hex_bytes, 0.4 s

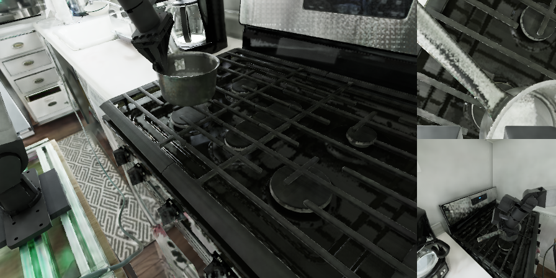R -144 235 603, 28 93 26, 89 -14 -44, 6. Camera 364, -8 61 79, 99 13 0

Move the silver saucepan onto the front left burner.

81874B84B7F58067EEFFF
